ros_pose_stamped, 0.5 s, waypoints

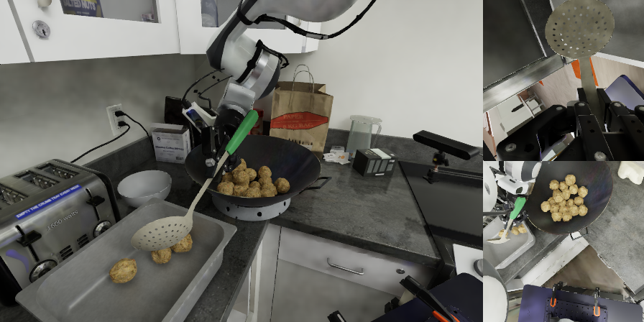R 451 229 241, -68 57 -47, 6 -58 -81, 17. Camera 47 362 492, 80 -39 -46, -44 -90 1
pose: {position: {x: 0.4508, y: 0.2288, z: 0.2408}, orientation: {x: -0.835, y: -0.192, z: 0.309, w: 0.413}}
gripper: {position: 0.0171}

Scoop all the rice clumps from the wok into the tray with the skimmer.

pose: {position: {x: 0.4467, y: 0.2265, z: 0.2437}, orientation: {x: -0.828, y: -0.185, z: 0.325, w: 0.419}}
gripper: {position: 0.0000}
